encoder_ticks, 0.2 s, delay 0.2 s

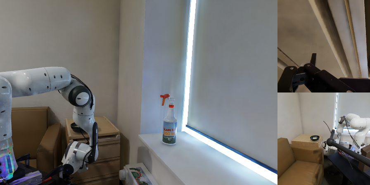R joints -21 81 17 -101 141 105 -84, 648 118 -88, 91 41 -8, 23 -31 92, 90. Camera -379 -817 498, 89 45 -11, 46 -89 3
1813,2968,2243,898,3648,3245,1098,90

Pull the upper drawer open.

1782,2939,2286,829,3702,3209,1065,90
